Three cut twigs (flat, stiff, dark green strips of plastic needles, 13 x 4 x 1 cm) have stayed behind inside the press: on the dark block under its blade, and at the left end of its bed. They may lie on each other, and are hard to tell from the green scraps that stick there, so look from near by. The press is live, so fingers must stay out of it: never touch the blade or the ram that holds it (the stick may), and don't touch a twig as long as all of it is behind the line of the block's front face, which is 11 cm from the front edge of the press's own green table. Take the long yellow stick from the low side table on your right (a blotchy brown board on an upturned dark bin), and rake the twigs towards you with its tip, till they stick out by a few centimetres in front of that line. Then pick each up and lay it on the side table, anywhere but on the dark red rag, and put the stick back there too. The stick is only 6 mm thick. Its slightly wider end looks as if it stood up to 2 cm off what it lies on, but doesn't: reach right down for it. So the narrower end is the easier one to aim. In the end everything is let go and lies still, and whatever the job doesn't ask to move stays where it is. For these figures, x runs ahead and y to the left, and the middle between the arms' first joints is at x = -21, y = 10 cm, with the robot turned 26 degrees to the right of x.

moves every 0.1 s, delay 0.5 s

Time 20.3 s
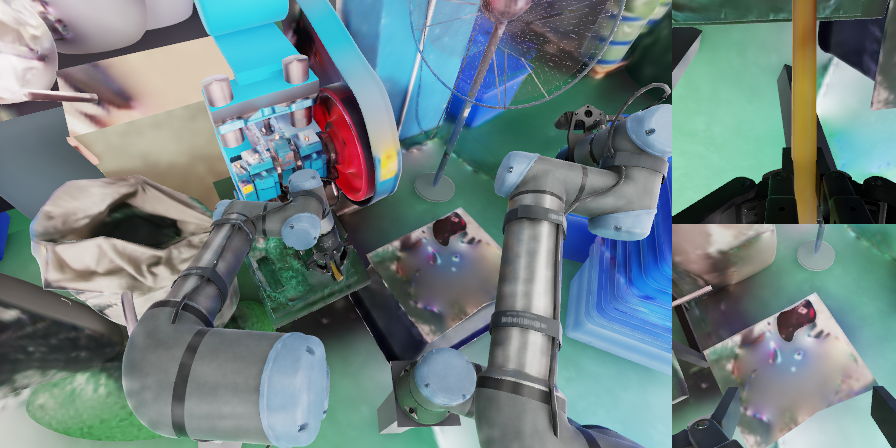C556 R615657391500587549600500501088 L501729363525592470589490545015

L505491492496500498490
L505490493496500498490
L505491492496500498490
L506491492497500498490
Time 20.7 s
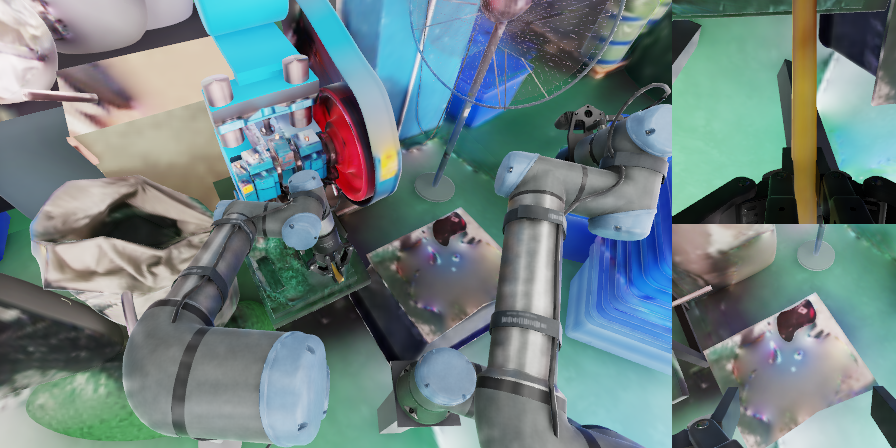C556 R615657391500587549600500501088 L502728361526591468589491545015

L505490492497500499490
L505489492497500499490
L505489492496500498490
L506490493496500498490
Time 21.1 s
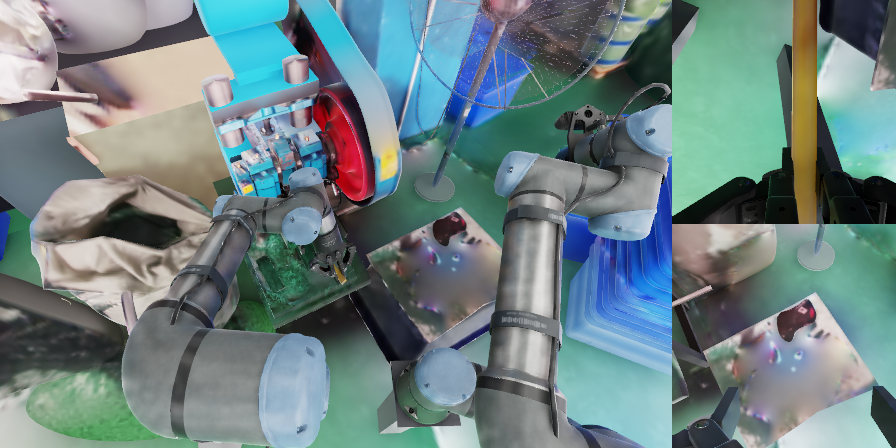C556 R615657391500587549600500501088 L504725359528589463588491546015

L506490489499501499490
L506491486502501501490
L509496477508503503490
L512501473512504506490
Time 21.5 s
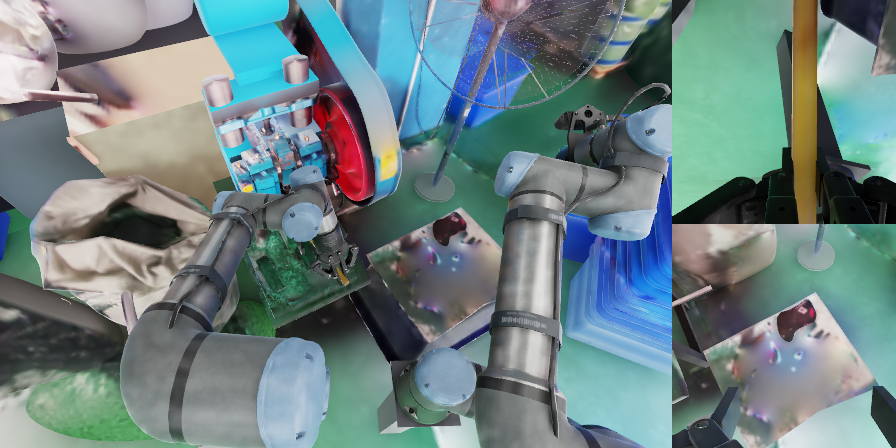C556 R615657391500587549600500501088 L506722355530586459588491546015

L519516463520506510490
L524528458526508513490
L524535462526512513490
L521532471523516512490
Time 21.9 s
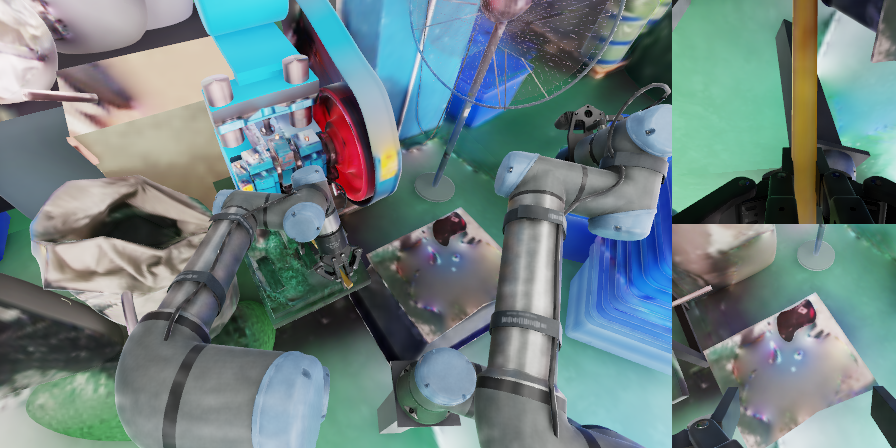C556 R615657391500587549600500501088 L508718351530586459589491545015

L515526485516517509490
L512522491513517507490
L507514499507512504490
L505509499505509503490
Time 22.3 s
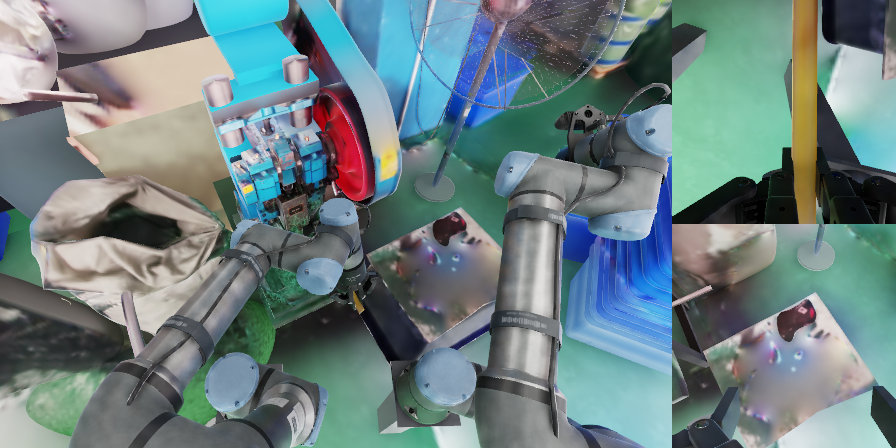C556 R615657391500587549600500501088 L515725338515597480593493535015

L502503500502504501490
hold
hold
hold
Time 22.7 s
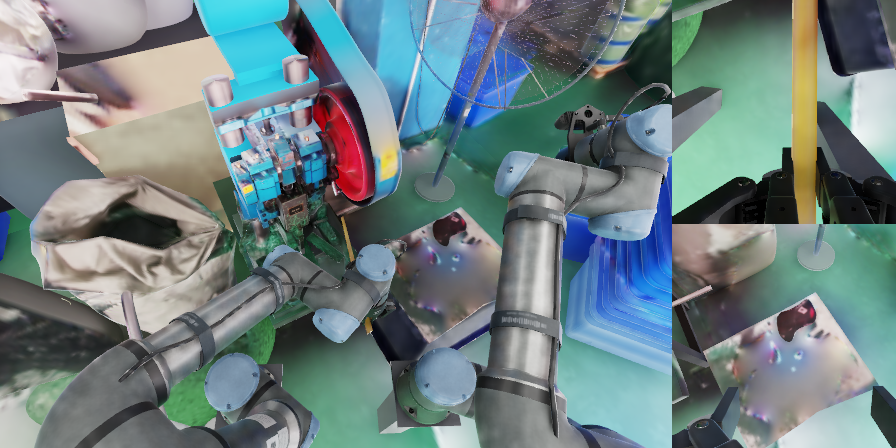C556 R615657391500587549600500501088 L521734333501600499599499515015

hold
L504502503
L508504505500501500490
L520510512499503500490
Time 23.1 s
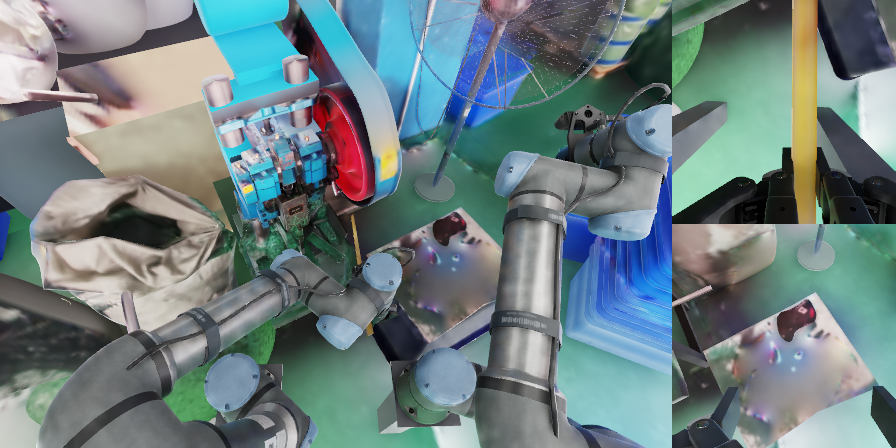C556 R615657391500587549600500501088 L522736333500600502600500509015

L528513517499504500490
L542520526500506500490
L550524531500507500490
L559528536500508500490
L561529538500508500490
L562531537500509500490
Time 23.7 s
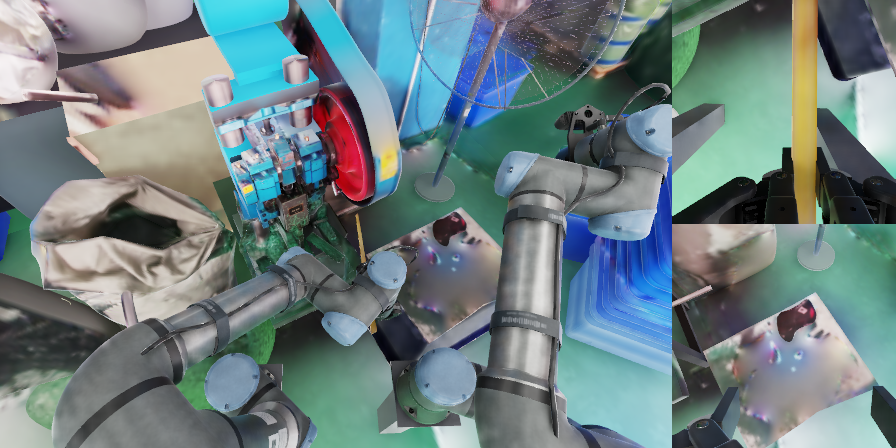C556 R615657391500587549600500501088 L526738335500600502600500507015

L561533536500510500490
L559538530499510500490
L558542526500510500490
L554549520500511500490
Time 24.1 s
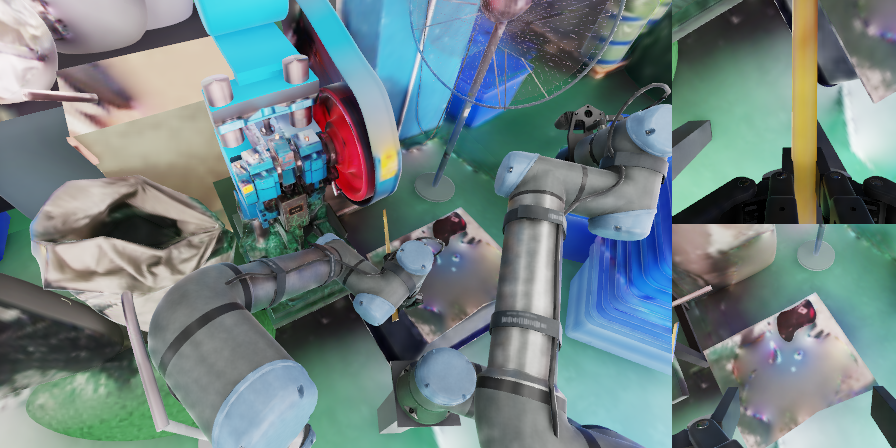C556 R615657391500587549600500501088 L544746347500600502600500498015

L552553516500512500490
L549559510500513501490
L548562507500514501490
L547565504500514501490
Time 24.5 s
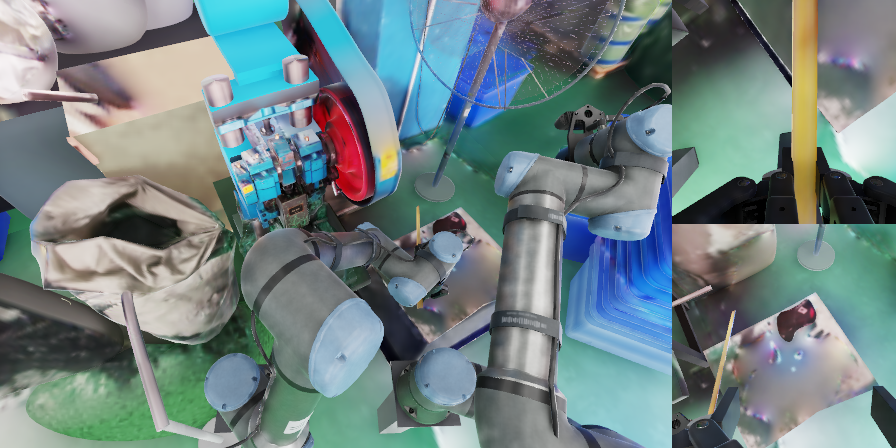C556 R615657391500587549600500501088 L566759360501600502599500486015

L546565504500514500490
L538559503500511500490
L529553502500509500490
L514542501499505500490
